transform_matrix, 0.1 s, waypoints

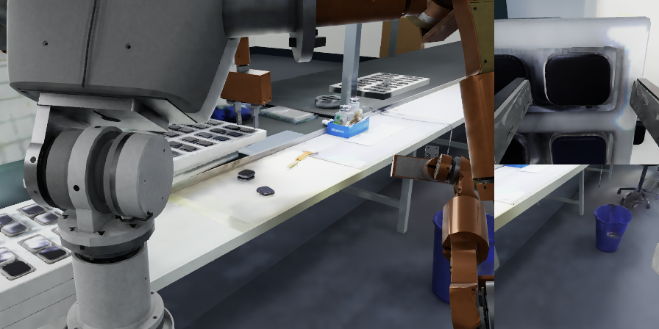R 420 -459 100, 93 -1 -37, -2 -100 -4, 84. L 647 18 127, 10 -6 -99, -42 -91 1, 53. Camera -713 -335 500, 91 24 -34, 25 -97 0
right matrix: 0.366 -0.022 0.930 0.420 -0.041 -0.999 -0.008 -0.459 0.930 -0.036 -0.366 0.100; gripper: 0.084
left matrix: 0.902 -0.421 0.096 0.647 -0.418 -0.907 -0.057 0.018 0.111 0.011 -0.994 0.127; gripper: 0.053

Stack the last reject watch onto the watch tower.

right matrix: 0.366 -0.022 0.930 0.420 -0.041 -0.999 -0.007 -0.459 0.930 -0.035 -0.366 0.100
left matrix: 0.912 -0.402 0.087 0.649 -0.398 -0.916 -0.057 0.017 0.102 0.018 -0.995 0.109
